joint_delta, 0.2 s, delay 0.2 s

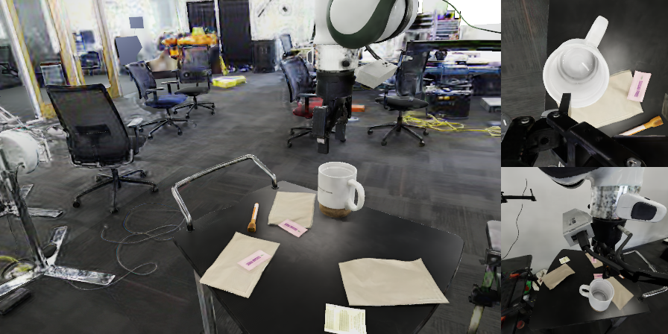R joints -17 11 -1 -125 0 137 -10, 527 -171 187, -1 0 -100, 16 99 0, 87. Camera 372 534 470, 41 -81 -42, -90 -43 -6

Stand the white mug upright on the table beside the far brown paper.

R500497500497499503505501
